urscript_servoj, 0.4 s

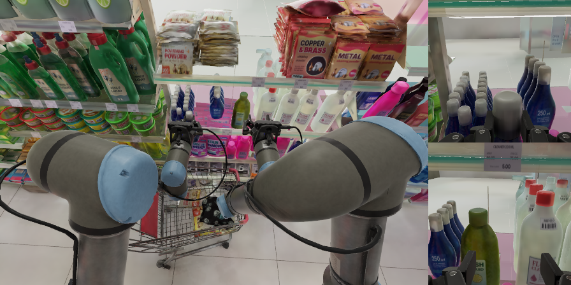R joints -62 -122 -129 58 64 6, 653 -240 -97, 98 2 -17, 2 -100 0, 68. L joints -106 -130 -117 55 105 -3, 653 45 -122, 98 -4 -18, -4 -100 -1, 30. Camera 73 -89 511, 59 3 -81, 5 -100 0
servoj([-1.0768, -2.1249, -2.2589, 1.0206, 1.1242, 0.0980]) # right
rq_move(57) # right
servoj([-1.8573, -2.2628, -2.0436, 0.9564, 1.8246, -0.0472]) # left
rq_move(168) # left

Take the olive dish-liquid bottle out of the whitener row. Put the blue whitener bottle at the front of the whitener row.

servoj([-1.4159, -2.0826, -2.2581, 0.9984, 1.4649, 0.0231]) # right
rq_move(58) # right
servoj([-2.0288, -2.3497, -1.8117, 0.8004, 1.9928, -0.0863]) # left
rq_move(255) # left
